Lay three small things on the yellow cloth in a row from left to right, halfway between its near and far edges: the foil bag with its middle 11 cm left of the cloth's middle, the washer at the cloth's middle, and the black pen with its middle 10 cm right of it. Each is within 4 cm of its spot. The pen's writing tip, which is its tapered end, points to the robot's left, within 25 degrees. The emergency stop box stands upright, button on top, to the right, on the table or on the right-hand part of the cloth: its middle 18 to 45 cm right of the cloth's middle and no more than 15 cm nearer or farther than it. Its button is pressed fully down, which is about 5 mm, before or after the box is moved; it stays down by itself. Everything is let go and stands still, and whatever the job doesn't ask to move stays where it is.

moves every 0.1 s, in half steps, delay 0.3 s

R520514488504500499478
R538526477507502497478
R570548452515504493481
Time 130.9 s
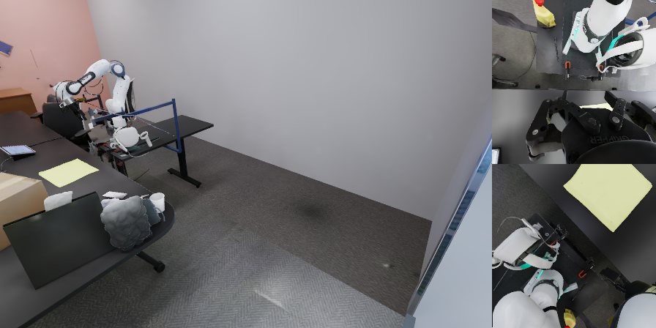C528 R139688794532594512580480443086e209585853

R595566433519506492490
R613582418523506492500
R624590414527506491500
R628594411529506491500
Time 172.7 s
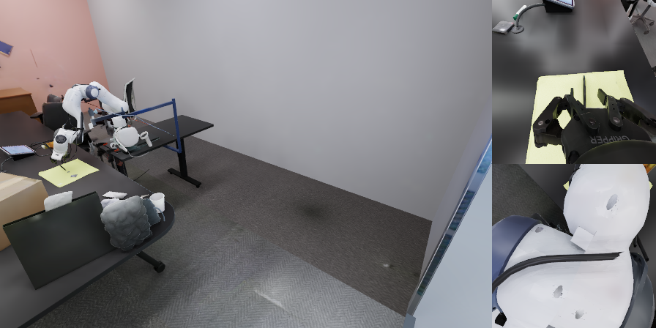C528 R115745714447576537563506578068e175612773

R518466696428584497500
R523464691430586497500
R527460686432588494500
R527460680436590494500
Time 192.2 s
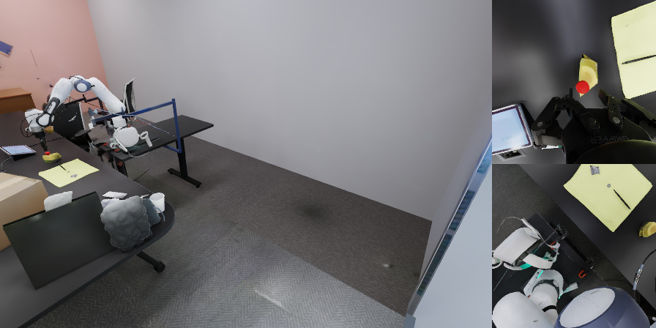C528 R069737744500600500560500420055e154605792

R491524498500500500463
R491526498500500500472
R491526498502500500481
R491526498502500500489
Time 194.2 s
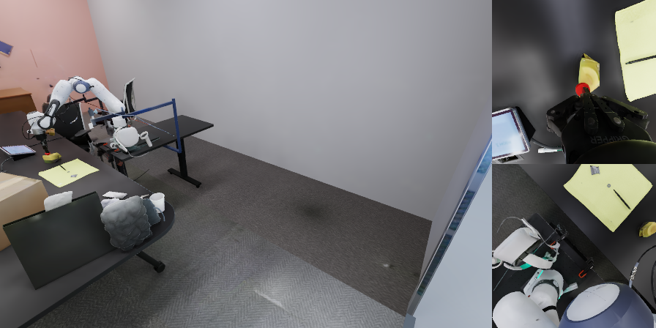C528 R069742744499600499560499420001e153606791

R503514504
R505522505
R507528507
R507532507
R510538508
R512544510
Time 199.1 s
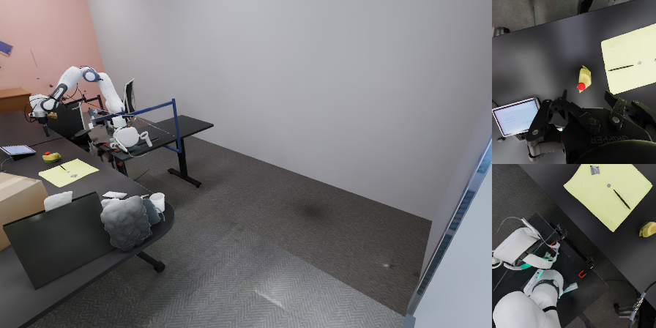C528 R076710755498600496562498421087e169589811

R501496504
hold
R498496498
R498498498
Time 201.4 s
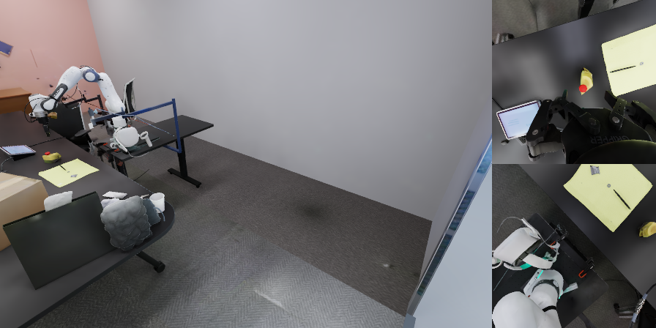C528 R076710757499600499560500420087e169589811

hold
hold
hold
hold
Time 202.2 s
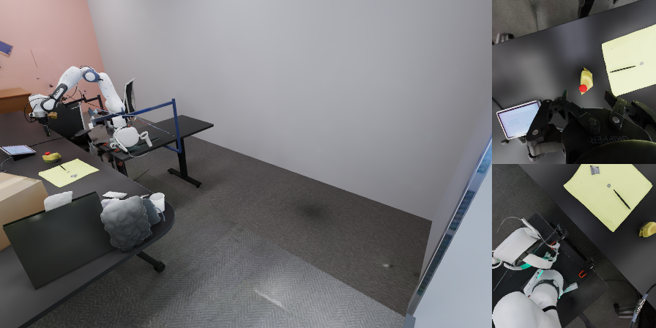C528 R076710757499600499560500420087e169589811

hold
hold
hold
hold
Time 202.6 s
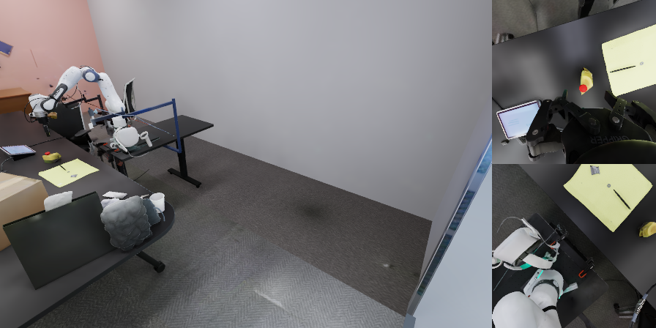C528 R076710757499600499560500420087e169589811

done
